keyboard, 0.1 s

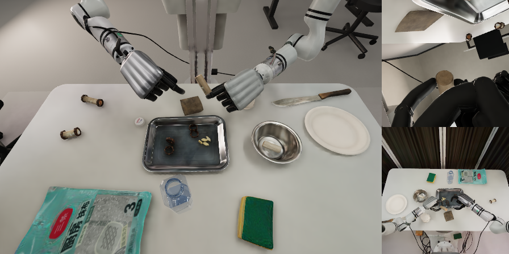R -50 315 336, 87 38 31, 41 -20 -89, 51, tips -38 87 126, -52 128 140, -39 71 78, -49 76 61, -64 78 50. L 41 358 340, -87 30 40, -48 -32 -81, 21, tips 19 96 118, 42 116 141, 33 73 79, 47 77 69, 61 81 58. Camera 469, -4 84 54, 100 4 0

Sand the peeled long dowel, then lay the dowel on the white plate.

R> a4 f6 w5 k2 q2 j5 z14 thumb -1 -1 1 index 0 2 0 L> a1 f8 w5 k2 e2 l3 x21
